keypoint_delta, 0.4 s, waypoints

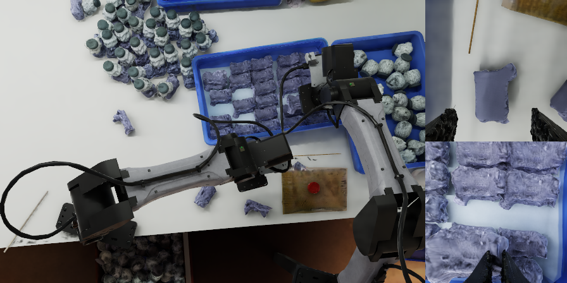R 248 858 300, -7 95 31, 98 0 20, 10. L 94 870 117, 21 98 6, 25 1 -97, 58. Camera 952, 0 98 21, 100 0 0

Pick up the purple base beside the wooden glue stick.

R499498499509500503490500499 L497501500492501501494502493
